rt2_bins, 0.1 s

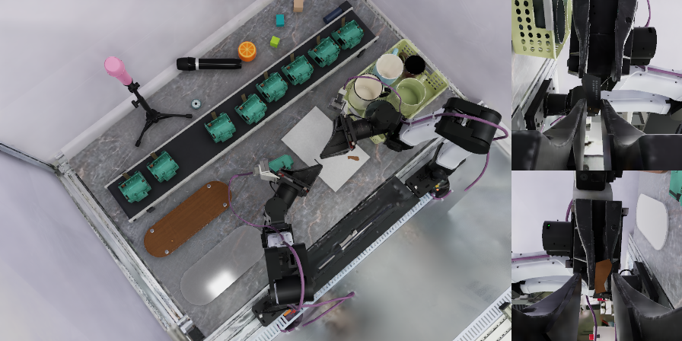R 250 -31 167, 40 92 -2, 1 -2 -100, 26. L 230 12 161, 36 -93 -4, 4 -2 100, 10. Camera 138 300 1402, 15 -12 -98, -62 -78 0

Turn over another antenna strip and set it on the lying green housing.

0 128 128 128 128 128 128 177 129 132 129 142 128 129 239
